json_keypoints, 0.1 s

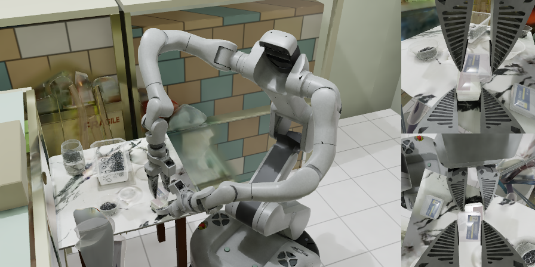R 411 -250 79, -1 0 -100, 99 -15 -1, 50. L 428 -218 22, -6 -77 -64, -100 8 0, 52. Base. Camera 1316 727 1276, -63 -53 -56, -64 77 0
{"right": {"points": [411.9, -249.6, 198.8, 376.3, -244.4, 79.1, 445.3, -255.0, 78.5]}, "left": {"points": [434.8, -126.1, 98.9, 392.2, -215.3, 22.1, 463.6, -220.7, 22.1]}, "base": [0.0, 0.0, 0.000]}

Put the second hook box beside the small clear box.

{"right": {"points": [385.6, -254.0, 220.8, 355.6, -247.4, 101.1, 412.5, -261.3, 100.4]}, "left": {"points": [434.9, -125.8, 98.7, 396.0, -215.3, 21.9, 459.8, -220.2, 21.8]}, "base": [-0.1, 0.1, 0.000]}
